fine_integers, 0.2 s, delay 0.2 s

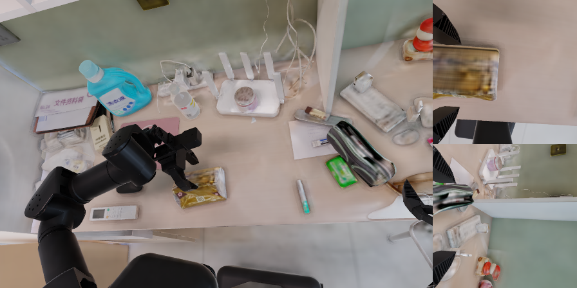R 375 -437 221, 89 38 -27, 40 -92 1, 94. L 371 150 90, -19 -29 -94, -94 -21 26, 88. Camera 160 -202 939, 34 31 -89, 11 -95 -29
37472,-43650,22098,-22756,-4760,-17356,9440,37100,15034,8974,22070,-17069,300,8794

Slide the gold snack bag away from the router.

37472,-43650,22098,-22756,-4760,-17356,9440,37575,6781,9253,23160,-19156,-17,7810
